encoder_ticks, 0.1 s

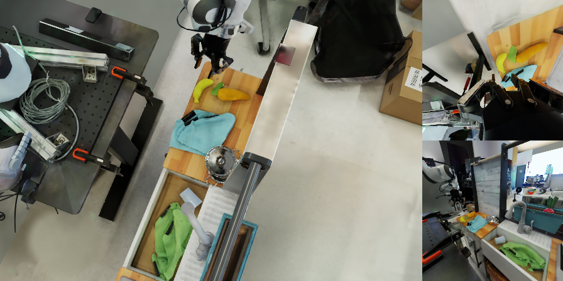R joints 33 49 1 -97 -19 124 154, 496 268 111, -15 -40 -90, 96 -29 -2, 46. Camera 704 -201 1215, -9 23 -97, 93 38 0
2423,2604,2058,944,1831,3454,3802,46

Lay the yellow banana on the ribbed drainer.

2439,2642,2046,1000,1854,3417,3832,46
